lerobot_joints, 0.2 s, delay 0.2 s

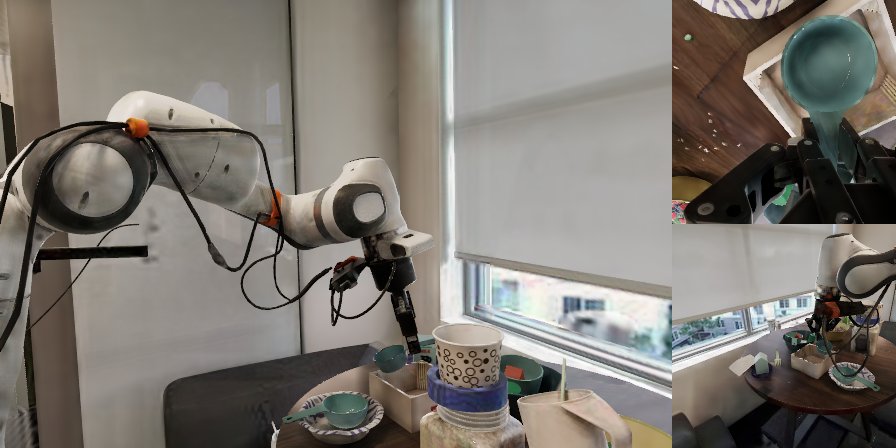R joints 13 9 0 -100 -11 120 51, 649 121 135, 22 -11 -97, 53 85 3, 22. Camera 162 -555 412, 44 89 -7, 89 -45 -2
{"j1.pos": 13.5, "j2.pos": 9.5, "j3.pos": 0.3, "j4.pos": -100.5, "j5.pos": -11.2, "j6.pos": 120.3, "j7.pos": 51.5, "grip.pos": 25}

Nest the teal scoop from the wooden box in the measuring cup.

{"j1.pos": 15.3, "j2.pos": 2.9, "j3.pos": -0.1, "j4.pos": -107.2, "j5.pos": -13.2, "j6.pos": 114.4, "j7.pos": 75.4, "grip.pos": 0}
